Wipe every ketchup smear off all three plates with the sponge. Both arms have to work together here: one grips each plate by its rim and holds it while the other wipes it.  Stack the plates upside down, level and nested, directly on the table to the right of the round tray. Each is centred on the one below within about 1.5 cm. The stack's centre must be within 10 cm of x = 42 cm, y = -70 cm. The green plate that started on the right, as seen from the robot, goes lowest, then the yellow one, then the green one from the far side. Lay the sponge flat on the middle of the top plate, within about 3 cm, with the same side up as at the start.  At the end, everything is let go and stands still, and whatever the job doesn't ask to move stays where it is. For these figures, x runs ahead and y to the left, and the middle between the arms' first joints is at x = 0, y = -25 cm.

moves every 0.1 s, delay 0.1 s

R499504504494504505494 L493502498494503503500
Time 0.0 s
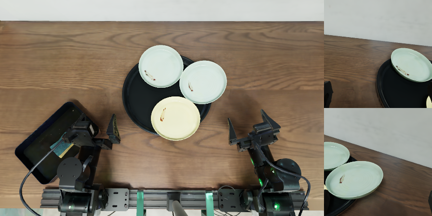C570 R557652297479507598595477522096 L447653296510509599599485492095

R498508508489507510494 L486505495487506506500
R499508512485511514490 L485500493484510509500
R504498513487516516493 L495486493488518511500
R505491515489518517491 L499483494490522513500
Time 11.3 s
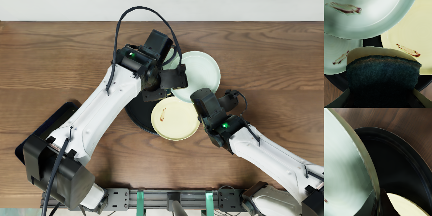C570 R531675318504571570548560436004 L493655320520596522514519403041

L538488523508509500490
L536490522509509500490
L531492520509509500490
L526493517508509500490
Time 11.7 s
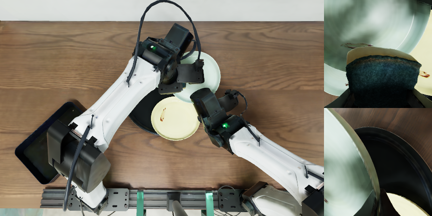C570 R531675318504571570548560436004 L505654325523594524506524403041

L517492514507506500490
L515492513507506500490
L514492512507506500490
L516492512507506500490
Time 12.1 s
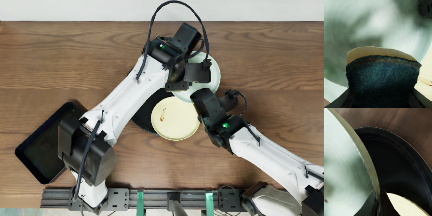C570 R531675318504571570548560436004 L510655328525593526501526404041

L514493510506505500490
L514492510506505500490
L513492510506504500490
L513491510506504499490
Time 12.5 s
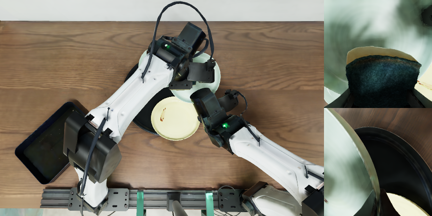C570 R531675318504571570548560436004 L512656329526593526498528404041

L513492510505504500490
L510491509505504500490
L508491507505503500490
L505491505504502500490
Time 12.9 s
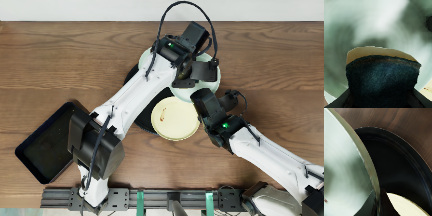C570 R531675318504571570548560436004 L515656331527592527496530405041

L505491505504502500490
L505491505504502500490
L505491505504502500490
L504493504503502500490
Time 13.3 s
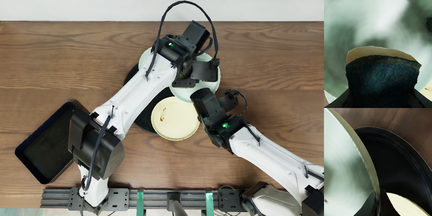C570 R531675318504571570548560436004 L515656331527592528495530405041

L501496503
L500499502
hold
hold
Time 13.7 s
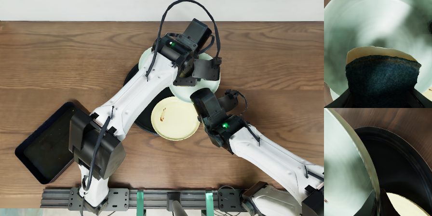C570 R531675318504571570548560436004 L516654332528591530493533406041

hold
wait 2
L500513500501499500490
L502526500503500499490
L500541497502500500490
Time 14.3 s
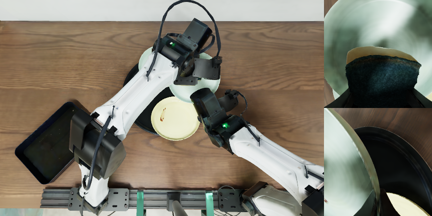C570 R531675318504571570548560436004 L517654333529590531494534406041

L496544492500500502490
L495532493
L495524495
R499499502 L491515499
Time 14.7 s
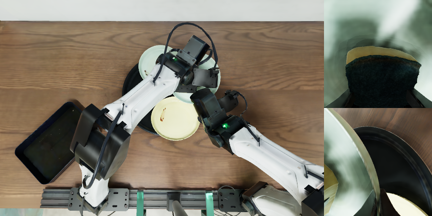C570 R531675317504572570548560436004 L519668334530589534493537407041

R498496503 L487510503
R497496503 L487506508
R498496503 L487504513
R498496503 L491500519
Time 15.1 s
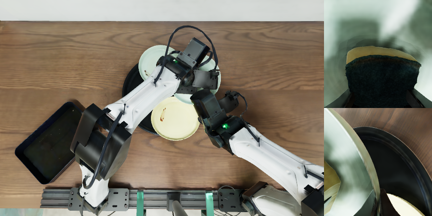C570 R532676317505572569548559435004 L520669334530589534492538408041

R498496503 L495498522
R498496503 L502498520
R497497503 L505498518
R497497503 L499503509
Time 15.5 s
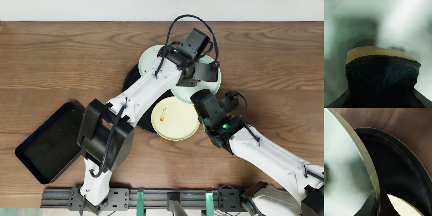C570 R532676317505572569548559435004 L519667339529590534492537408041

R497497503 L491509499
R497497502 L486514491
R497498502 L482516485
R498497503 L485516481
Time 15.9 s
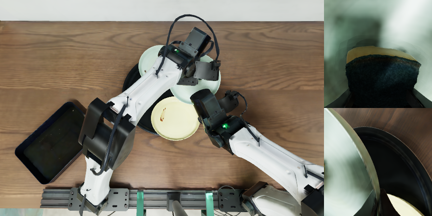C570 R532676317505572569549559435004 L520667340530589536492539408041

R499496503 L488516477497499501490
R501495504502503501497 L494516477496499501490
R502495504502503500497 L496516478495498501490
R503495505502504500497 L498505479494498501490
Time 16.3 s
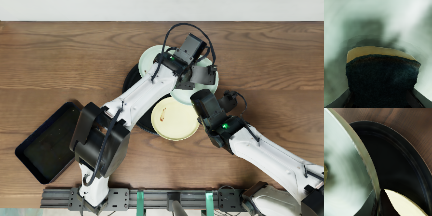C570 R530676316502573568550558436004 L518668338530587538492542410041

R503495505502504500497 L498494480494498500490
R501496503502503501497 L498482483494498499490
R502498501 L500472488496498498490
R502504497 L503463492499499497490
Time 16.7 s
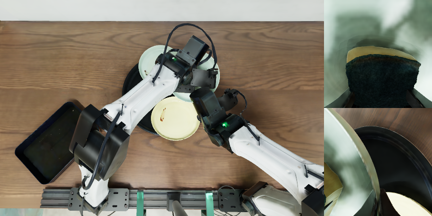C570 R530674318504571570548560436004 L517667334526590535491538408041

R504509493497499498497 L504459494500499496490
R505512491496498497497 L504467496501499495490
R504512491496498496497 L503477498501498495490
R504511491496498497497 L501486496500499496490
